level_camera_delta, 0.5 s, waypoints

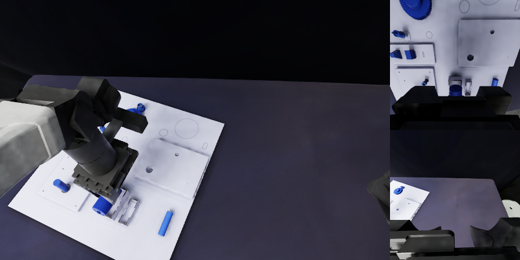R 259 305 94, 2 68 74, 100 0 -3, 73. L -195 477 139, 1 100 2, 93 0 -38, 29. Camera 538, -2 85 53, 100 3 0

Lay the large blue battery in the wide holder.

R500500500500500500500 L499499503499500500490
